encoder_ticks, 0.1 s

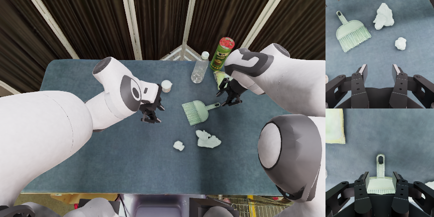R joints 2 25 -9 -119 27 129 -6, 541 -272 76, -13 31 -94, -92 -39 0, 44. L joints -23 1 4 -143 -48 138 75, 415 23 152, -10 -50 -86, -98 19 0, 46. Camera 160 -1 851, 37 1 -93, 7 -100 1
2066,2328,1940,699,2359,3514,1985,44,1787,2056,2091,418,1502,3615,2902,46

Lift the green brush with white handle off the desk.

2066,2331,1940,702,2359,3515,1987,44,1785,2060,2092,419,1501,3615,2903,46
